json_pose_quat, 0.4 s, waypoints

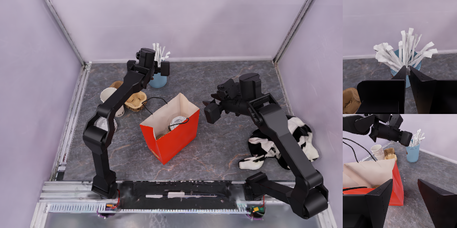R 279 -111 309, 54 65 -54, 70 -70 -15, 45. L 538 131 220, 85 -4 -53, -5 -100 -1, 3. Camera -150 0 971, 49 4 -87, 1 -100 -4
{"right": {"position": [0.279, -0.111, 0.309], "rotation": [0.244, -0.824, -0.301, -0.414], "gripper": 0.045}, "left": {"position": [0.538, 0.131, 0.220], "rotation": [0.008, 0.875, -0.027, 0.484], "gripper": 0.003}}

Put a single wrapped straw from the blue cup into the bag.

{"right": {"position": [0.279, -0.111, 0.310], "rotation": [0.245, -0.824, -0.301, -0.414]}, "left": {"position": [0.534, 0.131, 0.228], "rotation": [0.010, 0.875, -0.025, 0.484], "gripper": 0.002}}
